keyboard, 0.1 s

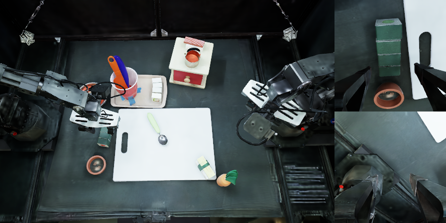R 263 606 255, 2 100 1, -78 0 63, 42. L -227 773 263, 4 100 -2, 99 -4 -12, 59. Camera 843, 0 91 40, 100 0 0

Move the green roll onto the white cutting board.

R> x1 L> f1
